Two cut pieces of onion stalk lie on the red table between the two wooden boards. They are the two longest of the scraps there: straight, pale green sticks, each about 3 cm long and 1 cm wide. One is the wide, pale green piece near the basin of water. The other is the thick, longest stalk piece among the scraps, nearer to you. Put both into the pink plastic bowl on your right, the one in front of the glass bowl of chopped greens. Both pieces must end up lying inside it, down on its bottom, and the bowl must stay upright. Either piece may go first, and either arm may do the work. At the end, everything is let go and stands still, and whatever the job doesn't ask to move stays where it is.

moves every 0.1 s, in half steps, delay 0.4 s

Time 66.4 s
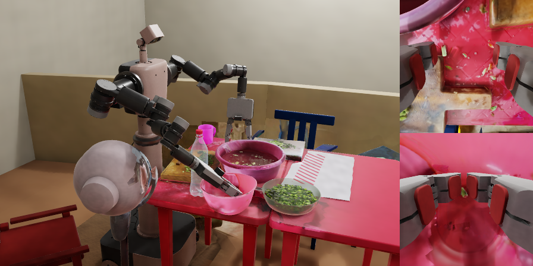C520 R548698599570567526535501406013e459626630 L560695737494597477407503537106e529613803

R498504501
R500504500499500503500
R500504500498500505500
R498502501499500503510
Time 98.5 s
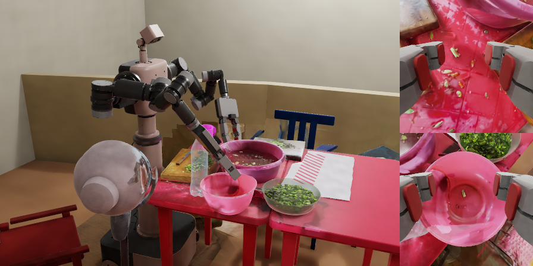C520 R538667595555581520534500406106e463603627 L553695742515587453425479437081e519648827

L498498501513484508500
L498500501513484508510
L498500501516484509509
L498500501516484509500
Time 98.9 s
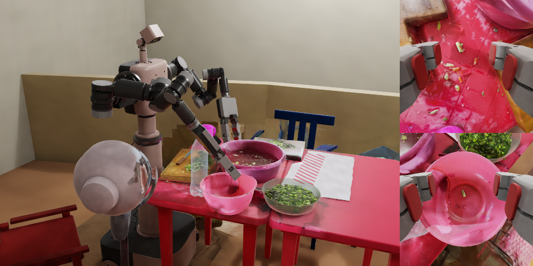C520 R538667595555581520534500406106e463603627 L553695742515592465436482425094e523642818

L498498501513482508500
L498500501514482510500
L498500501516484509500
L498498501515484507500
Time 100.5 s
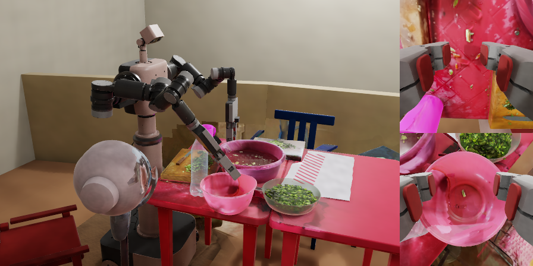C520 R538667595555581520534500406106e463603627 L552697743502600498468499405063e523618793

L503514497502504499500
L502508499
L500506500
L501510497e507498508
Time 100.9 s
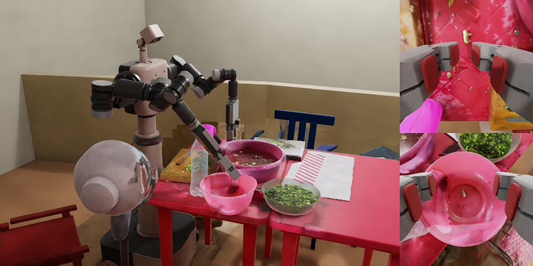C520 R538667595555581520534500406106e463603627 L552700743501600497466497406028e523619793

L501510497500502500500e507496508
L503508501
L502508499
L500504500
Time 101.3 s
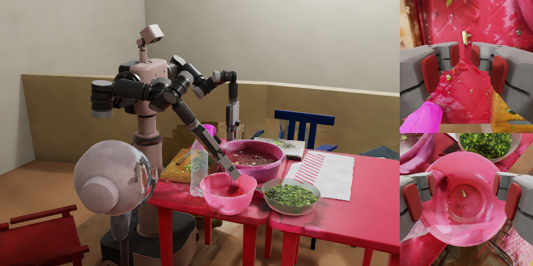C520 R538667595555581520534500406106e463603627 L552702742501600497464498407028e523619793

L500504500500502500500
L500506500
L500506500
L502506499500502500500
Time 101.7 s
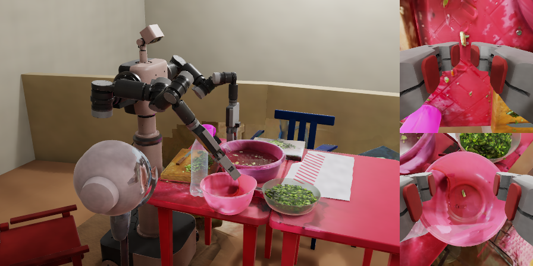C520 R538667595555581520534500406106e463603627 L553703741501600497464497407027e523619794

L502504499
L501504502
L500504500
L500504500
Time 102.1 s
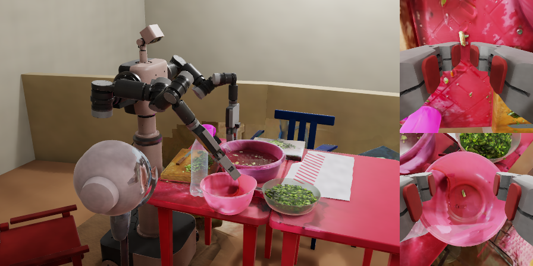C520 R538667595555581520534500406106e463603627 L552704741500600497463497407026e523619794

L500504500
L500504500
L501504502
L500506500
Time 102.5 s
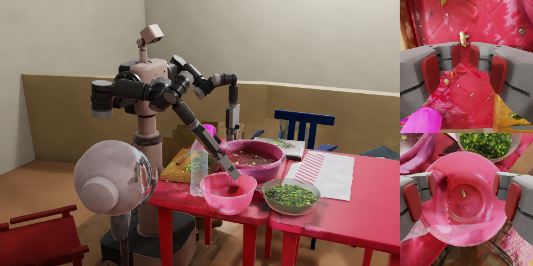C520 R538667595555581520534500406106e463603627 L553705741500600497462497407025e523620794

L500506500
L500504500
hold
hold
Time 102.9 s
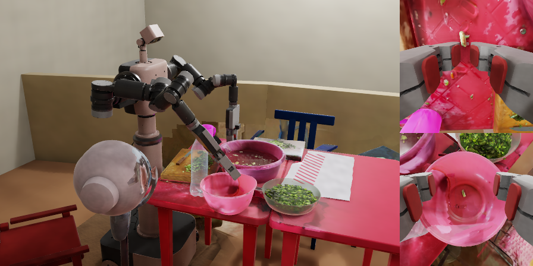C520 R538667595555581520534500406106e463603627 L553706741500600497462497407024e523620794

hold
hold
hold
hold
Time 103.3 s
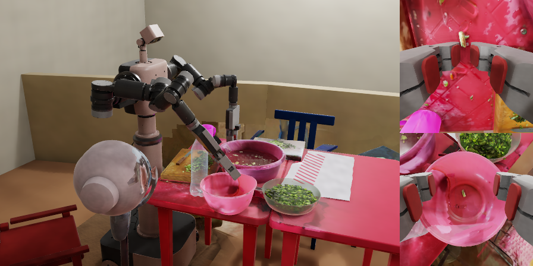C520 R538667595555581520534500406106e463603627 L553707741500600497462497407024e523620794

hold
hold
hold
hold
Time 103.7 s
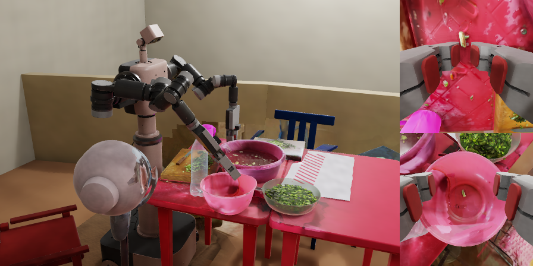C520 R538667595555581520534500406106e463603627 L553707741500600497462497407024e523620794

hold
hold
hold
hold
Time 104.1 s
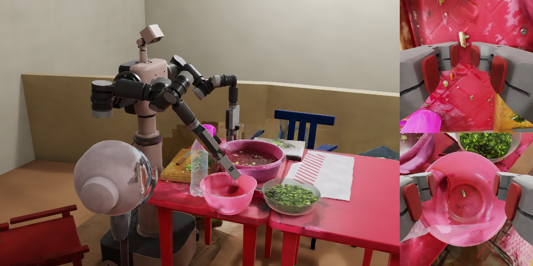C520 R538667595555581520534500406106e463603627 L553707741500600497462497407025e523620794

hold
hold
hold
hold
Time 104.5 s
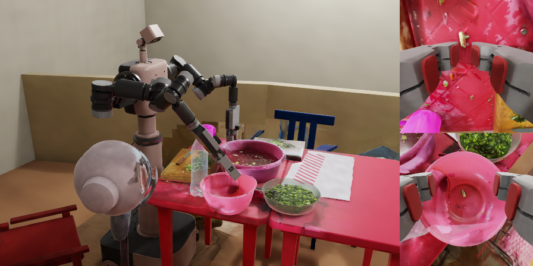C520 R538667595555581520534500406106e463603627 L553707741500600497462497407026e523620794

hold
hold
hold
hold
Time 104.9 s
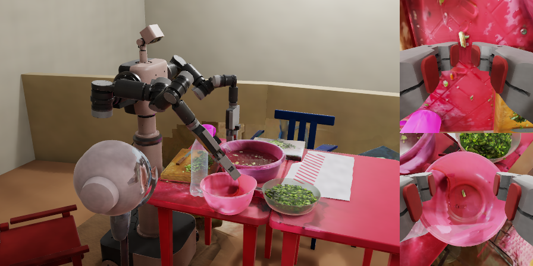C520 R538667595555581520534500406106e463603627 L553707741500600497462497407026e523620794

hold
hold
hold
hold
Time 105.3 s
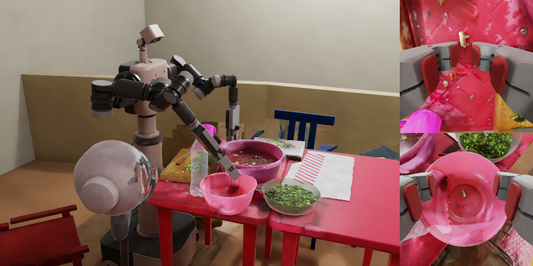C520 R538667595555581520534500406106e463603627 L553707741500600497462497407027e523620794

hold
hold
hold
hold
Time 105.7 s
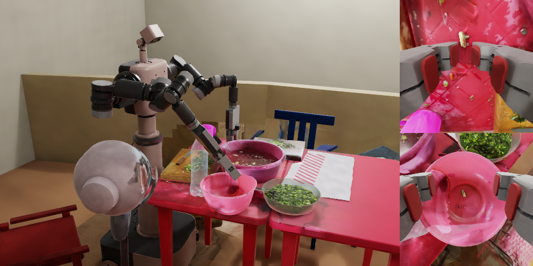C520 R538667595555581520534500406106e463603627 L553707741500600497462497407028e523620794

hold
hold
hold
hold
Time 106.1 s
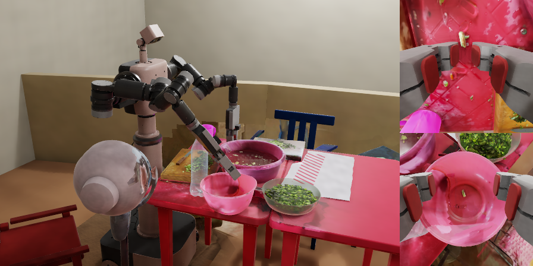C520 R538667595555581520534500406106e463603627 L553707741500600497462497407028e523620794

L505504502500502500496
L508506505500502500493
L506504504
L502502499500496500496
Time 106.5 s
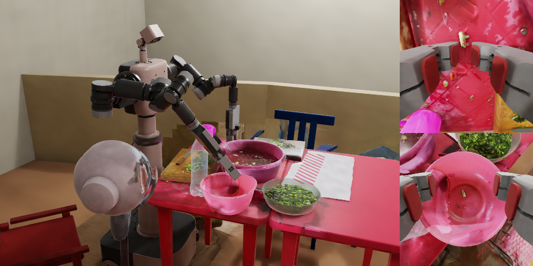C520 R538667595555581520534500406106e463603627 L553707741500600497462497407028e523620794

L500502500500492500500
L499504503500486500500
L500506506500480500500
L501504508500480500500
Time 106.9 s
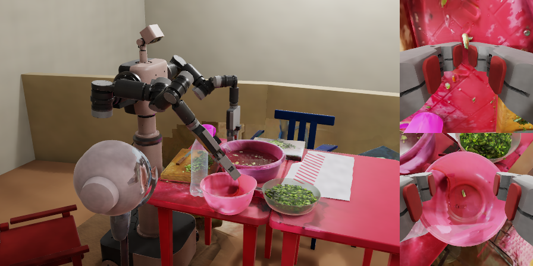C520 R538667595555581520534500406106e463603627 L554708742501600497462498408017e523621795

L503502508500484500500
L503500508500486500500
L504500505500496500500
L504500501500506500500
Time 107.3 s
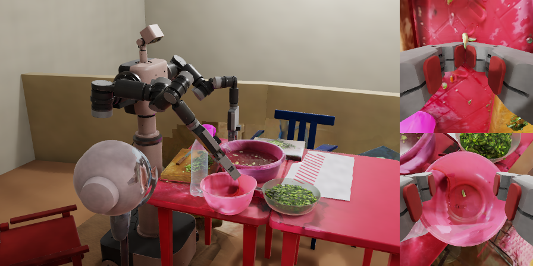C520 R538667595555581520534500406106e463603627 L554709742501600497473498404014e523622795

L506500500500506500500
L506500500499506498500
L506500498499506498500
L504502501500506500500e506490504
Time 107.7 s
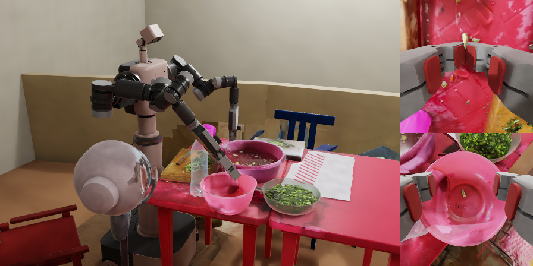C520 R538667595555581520534500406106e463603627 L555709744501600497479498402014e523623796

L504500501e506490504
L506500500500506500500
L504500499499510498500
L506500498499508498500
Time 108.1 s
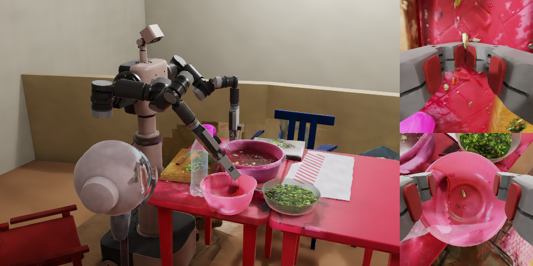C520 R538667595555581520534500406106e463603627 L556709743502600497474497403014e524622796

L506500500500508500500
L504500501500510500500
L504500501499510498500
L504500499499508498500
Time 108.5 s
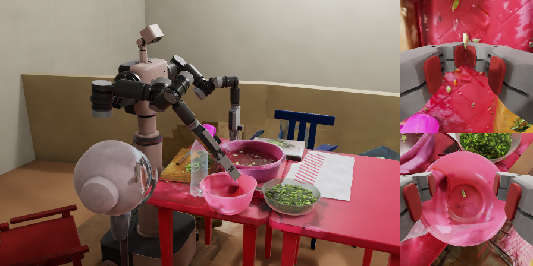C520 R538667595555581520534500406106e463603627 L556709743502600497469497405014e524621797

L504500499
hold
hold
hold
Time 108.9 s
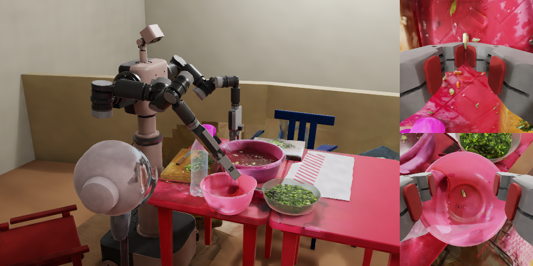C520 R538667595555581520534500406106e463603627 L557709743502600496462497407014e525621797

hold
L492500503503500501500
L485500505
L484500502503504501500
L481502500503508503500
L485500495499510503500
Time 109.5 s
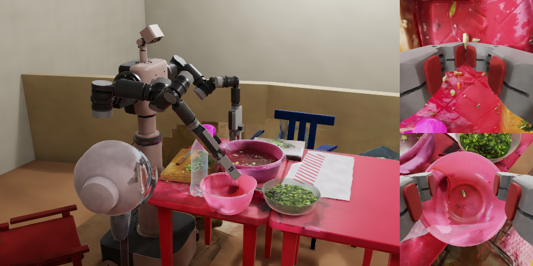C520 R538667595555581520534500406106e463603627 L558709743503600496462497408014e525620797

L486498484496512499500
L489500483496522499500
L491500482496530499500
L496500482495532498500
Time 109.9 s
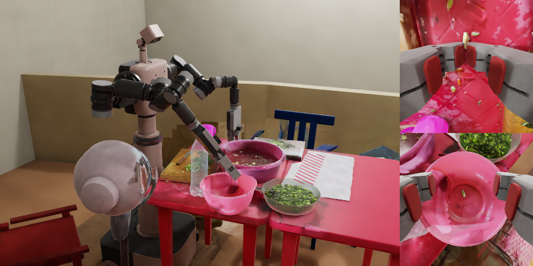C520 R538667595555581520534500406106e463603627 L555709743502600498458499409014e524621796

L501500485497534497500
L500500489499534498500
L502500489501534497500
L503500490501534497500e492494484
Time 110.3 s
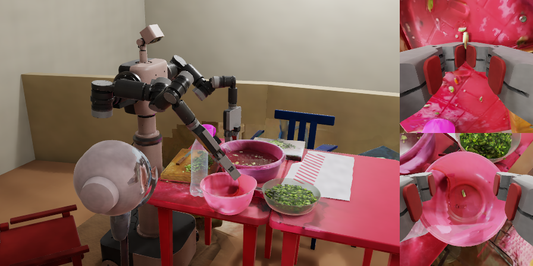C520 R538667595555581520534500406106e463603627 L552709740501600495442496419014e524622796

L503500490501536497500e490496484
L500500494501536497500
L501500496501534497500
L503500497501534497500
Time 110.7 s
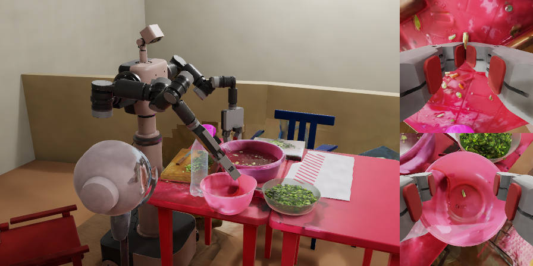C520 R538667595555581520534500406106e463603627 L553709737502600493422497438014e524620796

L503498497501534497500
L501500497501534497500
L500500500501536497500
L500500500501536497500
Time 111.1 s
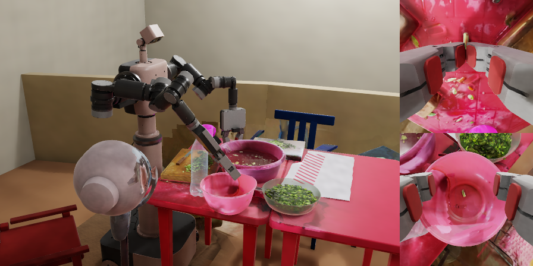C520 R538667595555581520534500406106e463603627 L553709736502600494408500462014e524619794

L499500498500534500500e494506494
L500500500500534500500e494508494
L497500499501534497500
L500494500501518497513
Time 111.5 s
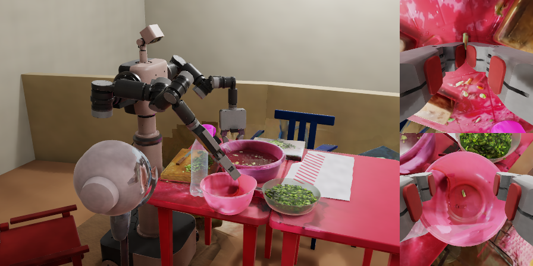C520 R538667595555581520534500406106e463603627 L553709735502600494401502489014e523618793

L500490500500502500513
L500484500
L500478500
L499478498484500504511
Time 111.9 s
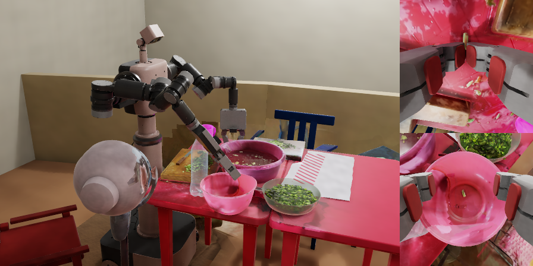C520 R538667595555581520534500406106e463603627 L554708735503600494401503514018e523618793

L499482498470500505513
L501488504468500505512
L501492504469500507511
L503492501468500505512
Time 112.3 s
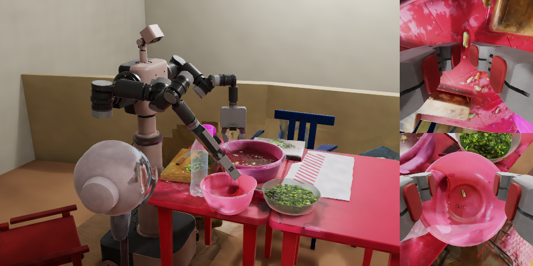C520 R538667595555581520534500406106e463603627 L553704735502600491401503515029e524618795

L501492504468498505512e483564572
L499492504466498506512e477562566
L500492500466498506510
L501496502469500507513
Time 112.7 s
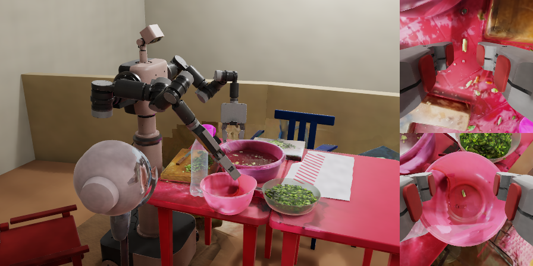C520 R538667595555581520534500406106e463603627 L553701735498595468401503515049e527631812

L501496502469500507509
L501496502467498508512
L501498502466498506510
L501500502468498505513
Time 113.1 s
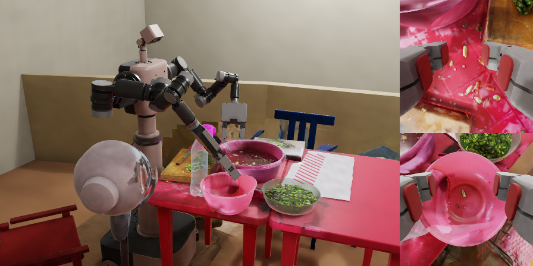C520 R538667595555581520534500406106e463603627 L553699734494583445401503514068e522644827

L501502502469498507509
L500500500469498507512
L500500500469498507510
L500502500467500508507
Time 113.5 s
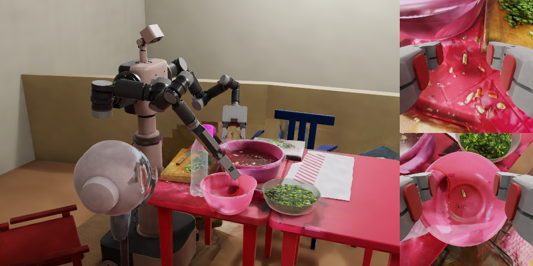C520 R538667595555581520534500406106e463603627 L553697734491565425401503514086e514652837

L502504499467500508500
L503504501483498506500
hold
hold
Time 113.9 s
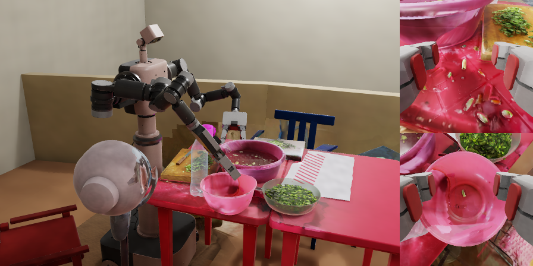C520 R538667595555581520534500406106e463603627 L553697734488544411401502514102e508656841

hold
hold
L499502496497500499460
L499504492496500499460
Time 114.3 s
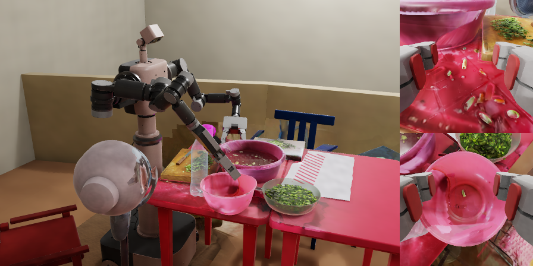C520 R538667595555581520534500406106e463603627 L553699734488534407401500513104e508656841

L498506490494500500467
L499506492496498499460
L501504496
L501506496
L500506494
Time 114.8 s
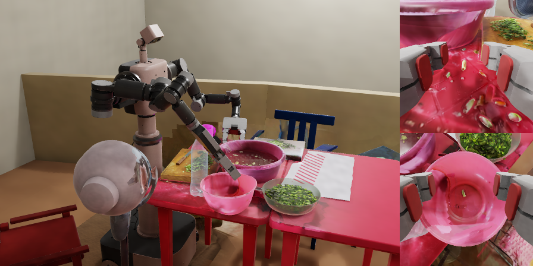C520 R538667595555581520534500406106e463603627 L553699733488532406401501514048e508656840

L500504494
L501504496
L499506498
L499504498
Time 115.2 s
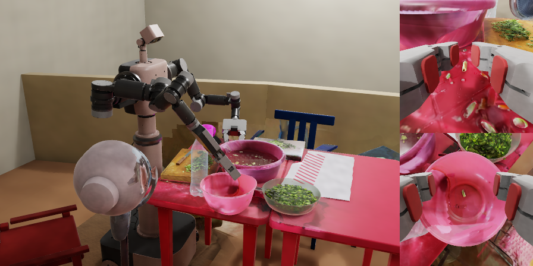C520 R538667595555581520534500406106e463603627 L553700732489530405401501512026e508657839

L499504498
L499504498
L501504497
L501504497
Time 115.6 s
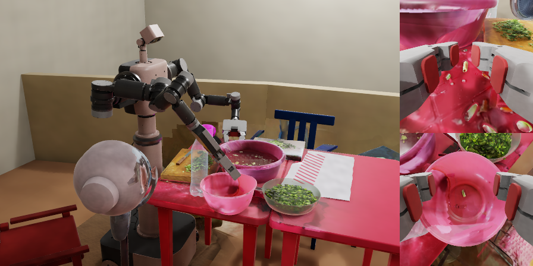C520 R538667595555581520534500406106e463603627 L553700731489530405401501512027e508657838

L499504498
L500504500
L500504500
L500504500
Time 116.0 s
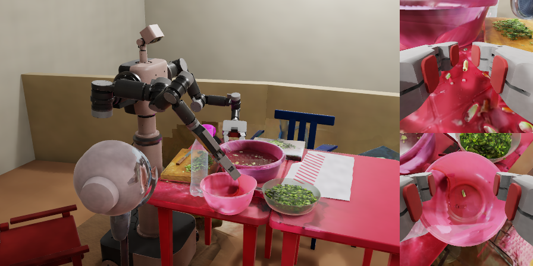C520 R538667595555581520534500406106e463603627 L553701730489530405401501512027e508657838

L500504500
L500504500
L500504500
hold
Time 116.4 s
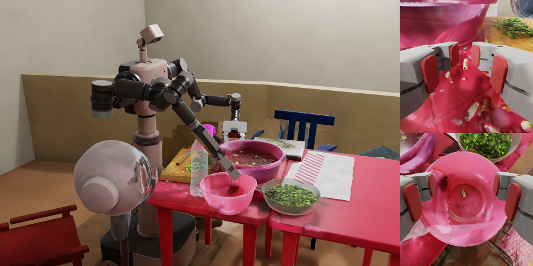C520 R538667595555581520534500406106e463603627 L553702730489530405401501512028e508657838

hold
hold
hold
hold
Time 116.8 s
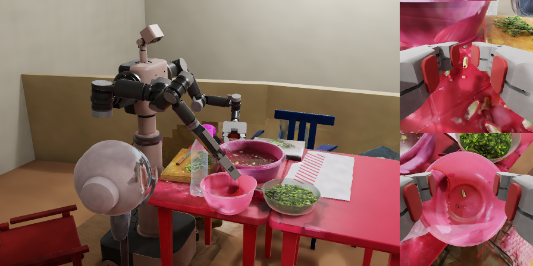C520 R538667595555581520534500406106e463603627 L553703730489530405401501512027e508656837

hold
hold
hold
hold
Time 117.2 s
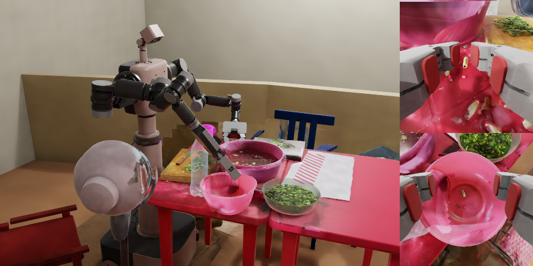C520 R538667595555581520534500406106e463603627 L553703730489530405401501512026e508656837

hold
hold
hold
hold
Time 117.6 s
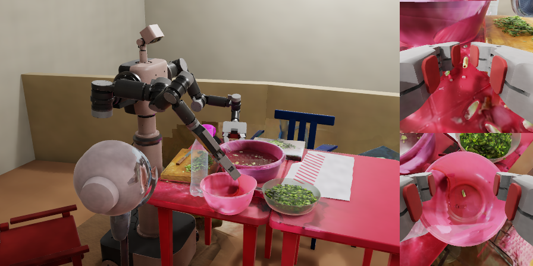C520 R538667595555581520534500406106e463603627 L553703730489530405401502512026e508656837

hold
hold
hold
hold
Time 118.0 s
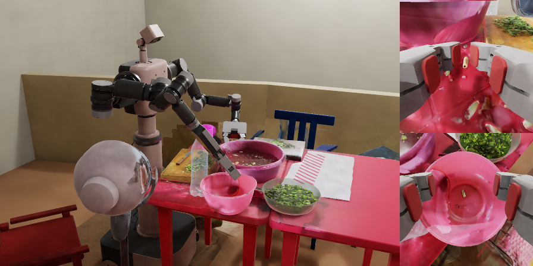C520 R538667595555581520534500406106e463603627 L553703730489530405401502512025e508656837

hold
hold
hold
hold
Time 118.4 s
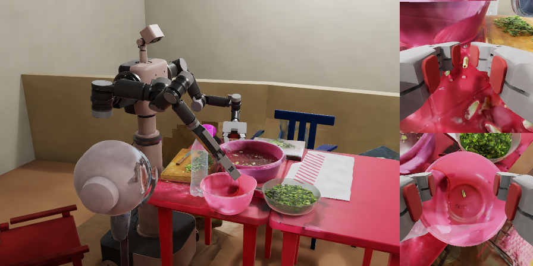C520 R538667595555581520534500406106e463603627 L553703730489530405401502512024e508656837

hold
hold
hold
hold
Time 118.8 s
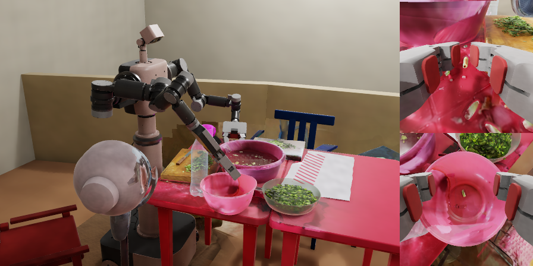C520 R538667595555581520534500406106e463603627 L553703730489530405401502512024e508656837

hold
hold
hold
hold
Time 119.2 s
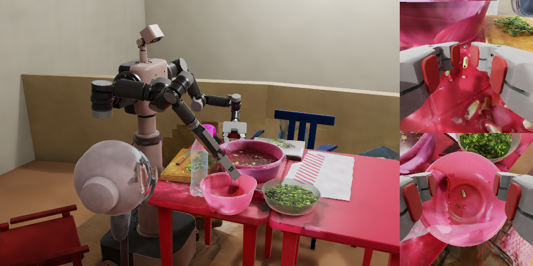C520 R538667595555581520534500406106e463603627 L553703730489530405401502512024e508656837

hold
hold
hold
hold
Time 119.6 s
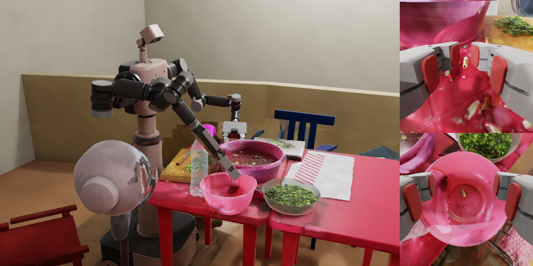C520 R538667595555581520534500406106e463603627 L553703730489530405401502512025e508656837

L500502500
L500504500
L500504500
L500504500499502498500
